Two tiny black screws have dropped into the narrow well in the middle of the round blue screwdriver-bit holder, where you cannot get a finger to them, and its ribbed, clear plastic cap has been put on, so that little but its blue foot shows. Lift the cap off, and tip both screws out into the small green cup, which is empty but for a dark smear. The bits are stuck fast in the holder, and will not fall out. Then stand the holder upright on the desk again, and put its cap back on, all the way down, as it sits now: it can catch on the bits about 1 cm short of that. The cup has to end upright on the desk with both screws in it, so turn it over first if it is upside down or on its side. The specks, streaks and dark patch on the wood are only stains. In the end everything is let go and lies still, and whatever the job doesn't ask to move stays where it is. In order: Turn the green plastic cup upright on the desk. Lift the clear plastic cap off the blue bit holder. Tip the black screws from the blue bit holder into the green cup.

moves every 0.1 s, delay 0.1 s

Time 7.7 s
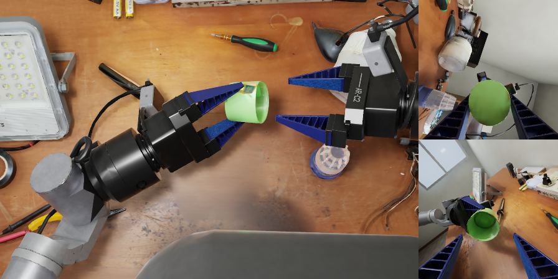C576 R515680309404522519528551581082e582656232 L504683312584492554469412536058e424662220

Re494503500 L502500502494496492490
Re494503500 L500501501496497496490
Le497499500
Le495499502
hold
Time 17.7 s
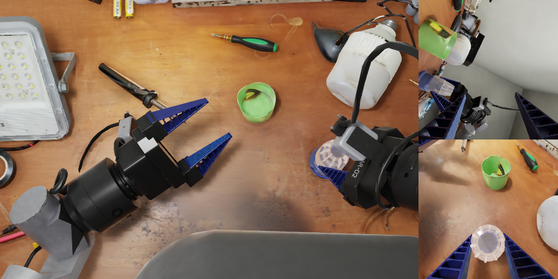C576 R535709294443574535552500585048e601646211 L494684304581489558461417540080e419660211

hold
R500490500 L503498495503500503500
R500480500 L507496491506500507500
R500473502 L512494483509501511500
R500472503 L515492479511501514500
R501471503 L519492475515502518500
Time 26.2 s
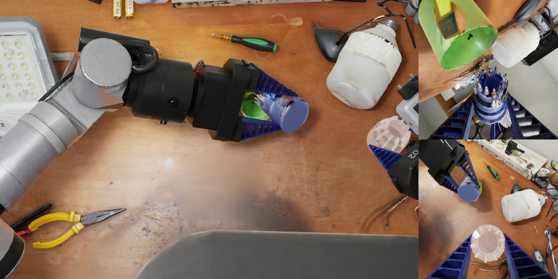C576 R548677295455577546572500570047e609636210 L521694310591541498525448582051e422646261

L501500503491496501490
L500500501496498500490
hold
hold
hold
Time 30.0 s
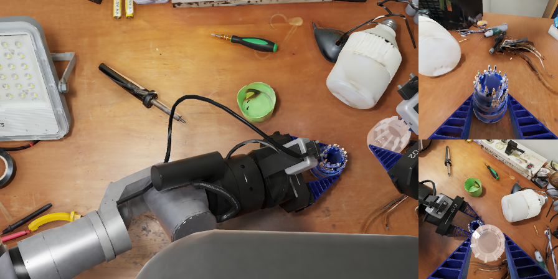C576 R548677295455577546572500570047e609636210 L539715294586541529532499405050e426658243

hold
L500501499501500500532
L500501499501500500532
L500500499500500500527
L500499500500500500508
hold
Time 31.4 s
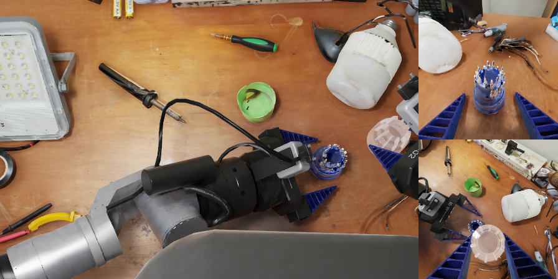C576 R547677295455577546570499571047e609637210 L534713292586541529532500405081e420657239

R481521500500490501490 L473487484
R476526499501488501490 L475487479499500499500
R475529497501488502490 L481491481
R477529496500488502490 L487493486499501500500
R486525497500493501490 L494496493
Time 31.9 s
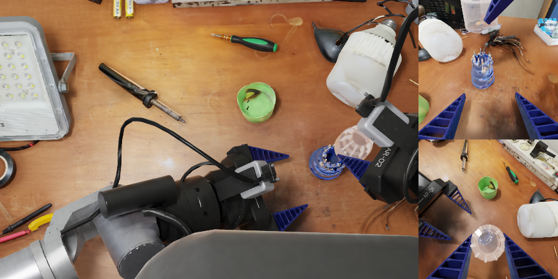C576 R536690294445575536554499584047e606640212 L523707283587541528531499405081e409654232

R493520499500497501490 L497499498
R498511499
R500504499
hold
hold
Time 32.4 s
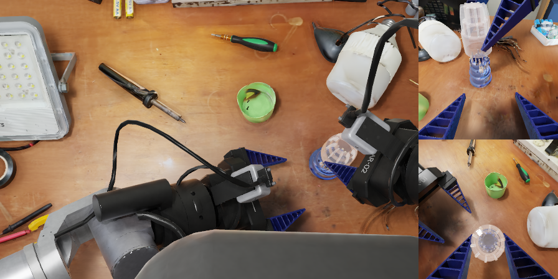C576 R535695293443574535552500585047e604643212 L522707283587541528531499405081e408654231

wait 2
R500507500
R501515500
R501517500
R501515500
R500513500
R500514499
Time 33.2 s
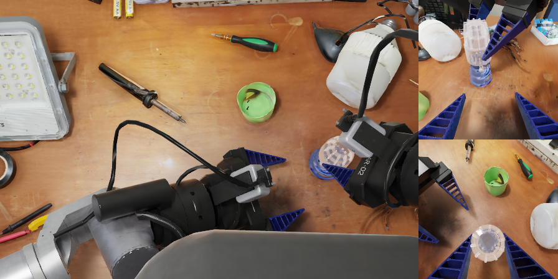C576 R535701294443574535552500586047e602644211 L522707283587541528531499405081e408654231

R500514499
R500514499
R500514500
R500514500
R500508500
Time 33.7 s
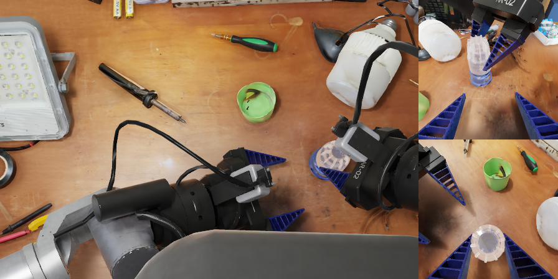C576 R535708294443574535552500586047e601646210 L522707283587541528531499405081e408654231

R500503500
hold
hold
R500501500500500500535
R500501500500500500535
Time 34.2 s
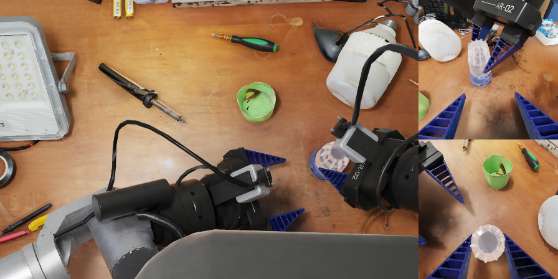C576 R535709294443574535552500585052e600646210 L522707283587541528531499405081e408654231

R500500500500500500529
R500500500500500500509
hold
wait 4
R506492496
R512484493
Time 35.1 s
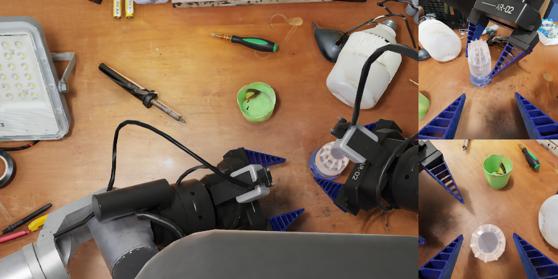C576 R535708293442574535552500586081e601645209 L522707283587541528531499405081e408654231

R518478491
R520475489
R518479490
R514483492
R507491495
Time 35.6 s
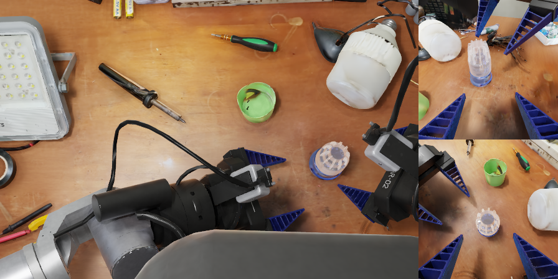C576 R543698288442574535552500585081e607638205 L522707283587541528531499405081e408654231

R503497498
hold
hold
hold
hold
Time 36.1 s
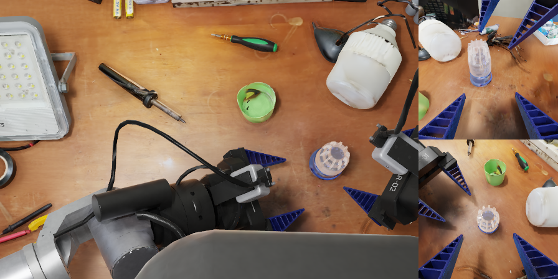C576 R544697288443574535552500585081e608637204 L522707283587541528531499405081e408654231

hold
hold
hold
hold
hold
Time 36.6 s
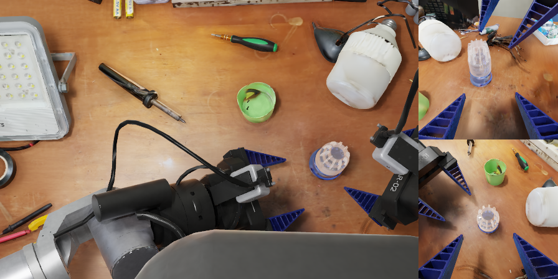C576 R544697288443574535552500585081e608636204 L522707283587541528531499405081e408654231

hold
hold
hold
hold
hold
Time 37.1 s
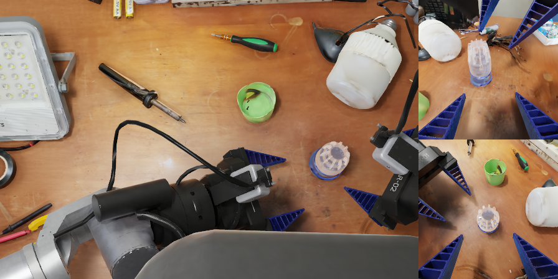C576 R544697288443574535552500585081e608636204 L522707283587541528531499405081e408654231

done
